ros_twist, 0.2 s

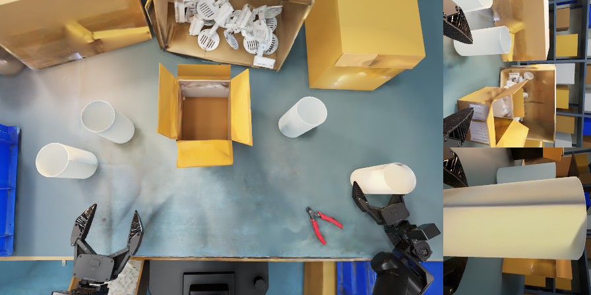R 361 -506 36, 92 38 -14, 38 -93 0, 92. L 278 221 219, 96 -16 -22, -16 -99 2, 92. Camera 308 1 871, 16 -5 -99, 0 -100 5

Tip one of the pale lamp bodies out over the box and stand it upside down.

right_twist: {linear: {x: 0.000, y: 0.002, z: -0.001}, angular: {x: -0.02, y: -0.02, z: 0.01}}
right_gripper: {position: 0.085}
left_twist: {linear: {x: 0.000, y: 0.000, z: 0.000}, angular: {x: 0.00, y: 0.00, z: 0.00}}
left_gripper: {position: 0.092}
